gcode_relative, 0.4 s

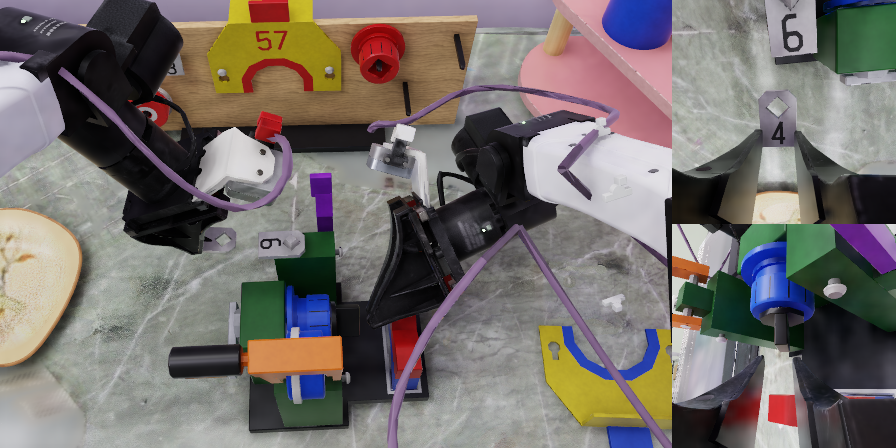R 262 -44 110, -35 90 -26, 67 5 -74, 24. L 325 134 149, -4 -48 -88, -100 5 2, 27. Camera 5 -10 706, 51 1 -86, 1 -100 -1

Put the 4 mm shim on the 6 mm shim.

T1 G91 G1 X0.0 Y0.0 Z0.0 A0.0 B0.0 C0.0 S24.1
T2 G91 G1 X-2.3 Y-37.9 Z18.8 A-0.2 B-0.5 C2.7 S16.4
